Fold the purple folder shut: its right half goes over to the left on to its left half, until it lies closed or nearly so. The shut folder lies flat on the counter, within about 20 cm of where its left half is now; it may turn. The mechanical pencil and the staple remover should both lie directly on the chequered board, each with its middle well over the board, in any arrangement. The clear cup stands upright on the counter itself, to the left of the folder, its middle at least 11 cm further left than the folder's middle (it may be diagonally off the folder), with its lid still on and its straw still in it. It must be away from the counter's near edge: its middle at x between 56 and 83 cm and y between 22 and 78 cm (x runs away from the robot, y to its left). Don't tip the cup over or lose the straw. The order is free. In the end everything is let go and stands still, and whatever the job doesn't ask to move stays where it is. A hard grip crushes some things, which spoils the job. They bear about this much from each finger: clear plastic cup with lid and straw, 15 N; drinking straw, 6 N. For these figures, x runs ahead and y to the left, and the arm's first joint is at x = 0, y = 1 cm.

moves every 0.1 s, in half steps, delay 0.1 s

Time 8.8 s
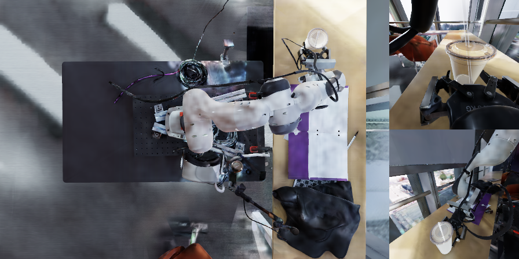C589 R648993360500531595600501500085e581877271

R503514518492500499500
R501514522492500498500
R501514516492500498500
R501516510492502498500
R504516504492502498500
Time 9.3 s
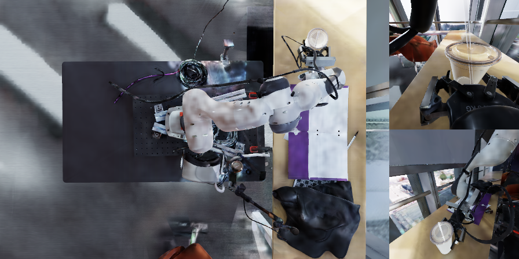C589 R647993363499531595600501500085e581878272

R504516502492502498500
R504516502492502498500
R504514502492502498500
R502512504
R500508504
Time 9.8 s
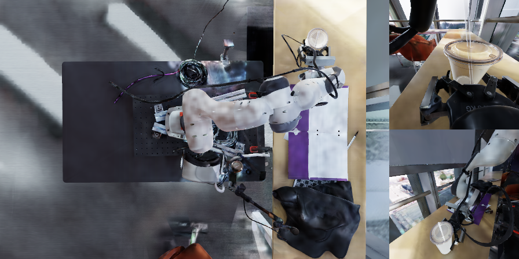C589 R648995363500533594600501499085e581878273

R500504502
hold
hold
R500500496
R500500496
R500500496
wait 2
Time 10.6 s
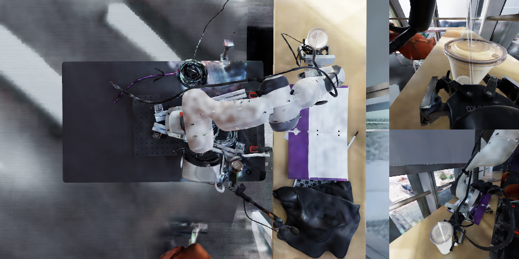C589 R648996364501535594600500499085e581878274

hold
hold
hold
R498498500502498500495
R498498500502498500495
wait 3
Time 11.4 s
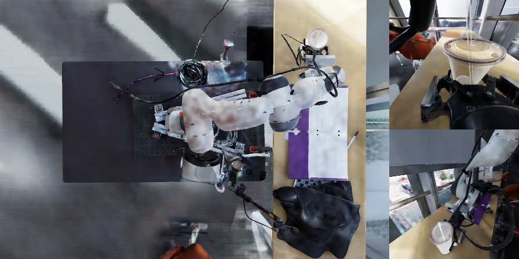C589 R648996363501535594600500499080e581878274

hold
hold
hold
hold
hold
R500474500
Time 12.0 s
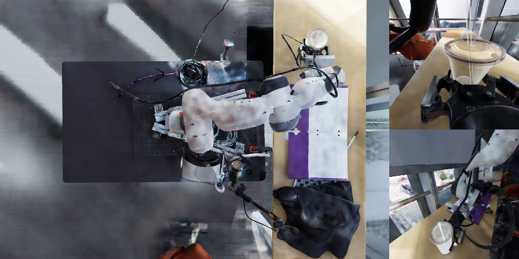C589 R648995363501534594600500499080e581878274

R500446500
R504424498
R506410496
R526422494
R545444491496500506500
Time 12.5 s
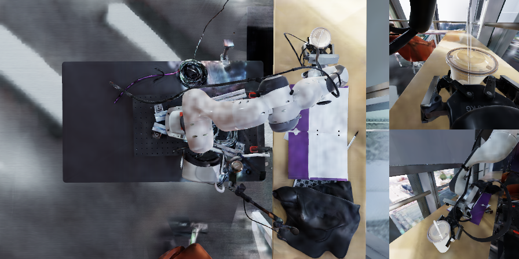C589 R652987364501532595600498499080e580875273

R547466489496500506500
R561492490496500506500
R565508492498498506500
R554516497498498506500
R538536502
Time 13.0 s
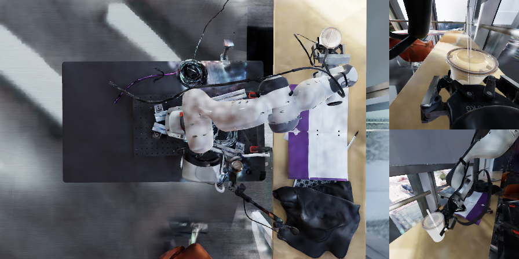C589 R662981362502534594600498499080e580875273

R520546507
R509548509
R505534508
R505526508
R503520508
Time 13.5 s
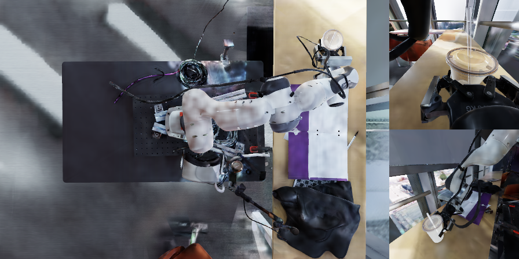C589 R665989361501533594600499499080e583883273

R503518508
R501520508
R501520508
R500522506
R500520506
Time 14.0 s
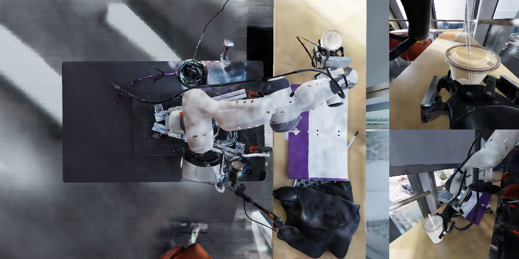C589 R665992362501533594600500499080e584886273

R500514506498498502506
R502508506498498500506
R502502506
R502500506
R500500506
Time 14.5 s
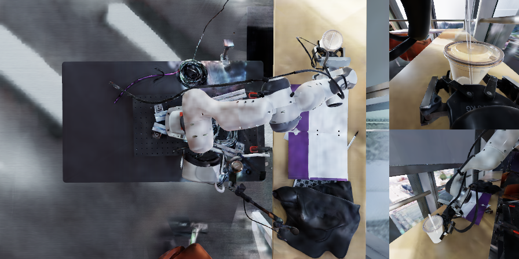C589 R665994362501533594600500499085e584888273

R500500506
R498502506
R500502504
hold
hold
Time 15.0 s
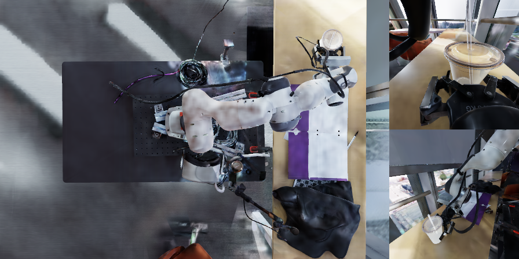C589 R665994363500534594600499500085e584888274

hold
hold
hold
hold
hold
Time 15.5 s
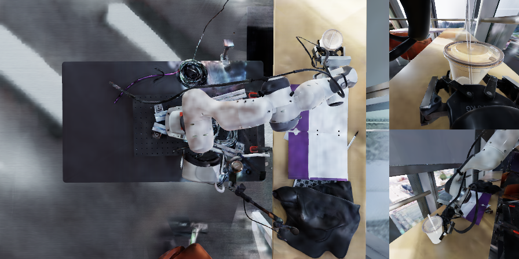C589 R665994362500534594600500500085e584888274

hold
R495500488
R490500475
R485496455
R480492439
R477476418
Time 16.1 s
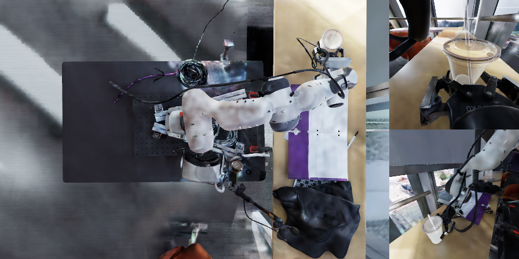C589 R666996360501535594600500499085e584888273

R474460404
R475454416
R469448414500498496474
R465448416498498496474
R461452423496498496476
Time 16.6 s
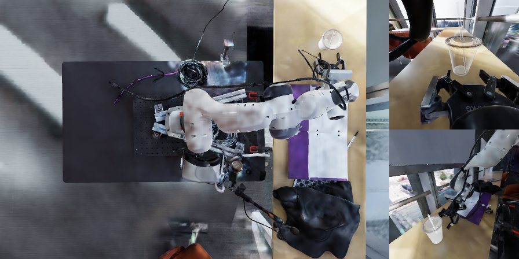C589 R666993345501535594600501498077e584883266

R455456419491502491486
R447458413485504487500
R440460406479506485500
R447466424481506487500
R445466424479506487500
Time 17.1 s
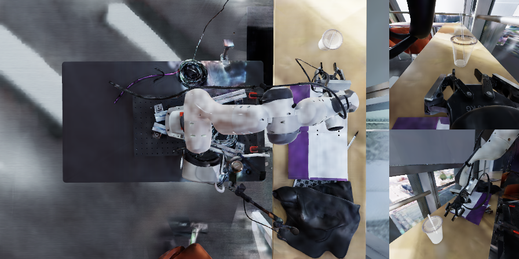C589 R663989330504542591600497497058e580872262

R443468420477508485500
R442470410473508484500
R447472424479508487500
R445470422479508487500
R443472416477508485500
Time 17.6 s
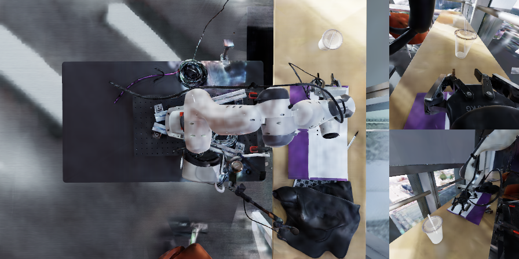C589 R659985316511553584599490494058e574860261

R440472408475510482500
R447472424481508485500
R445470422481508485500
R445472418479510485500
R442474408475512482500
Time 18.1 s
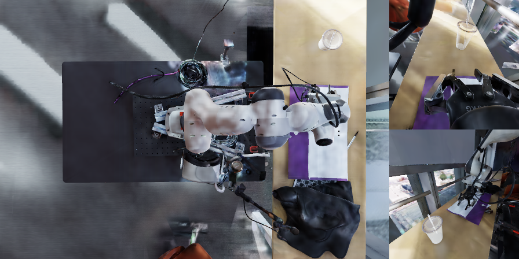C589 R654983302518563576598482492058e567851259

R446476428481510485500
R445476426479508485500
R443480420477508485500
R442480410475510482500
R446482428481508485500
